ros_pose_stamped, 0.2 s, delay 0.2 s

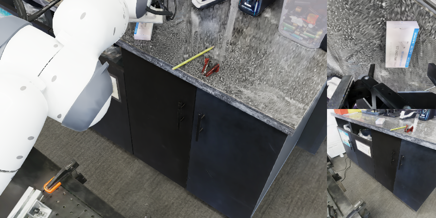R 823 294 81, 38 25 -89, -57 82 -2, 77. Camera 109 -378 822, 48 40 -78, 64 -77 0
pose: {position: {x: 0.8235, y: 0.2945, z: 0.0807}, orientation: {x: -0.291, y: 0.927, z: 0.061, w: 0.226}}
gripper: {position: 0.0775}

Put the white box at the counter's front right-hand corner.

pose: {position: {x: 0.8202, y: 0.3056, z: 0.0834}, orientation: {x: -0.298, y: 0.926, z: 0.071, w: 0.219}}
